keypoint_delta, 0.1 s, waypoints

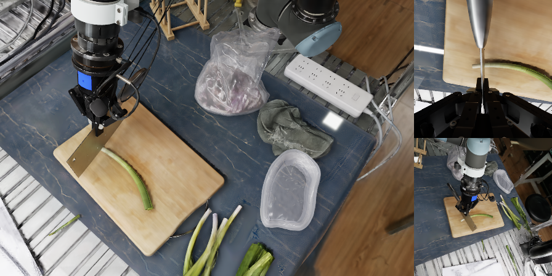R -211 658 390, -17 94 -30, 88 0 -47, 3. Camera 754, 3 87 49, 100 -4 0

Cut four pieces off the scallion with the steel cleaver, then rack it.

R500503500504500498496500502
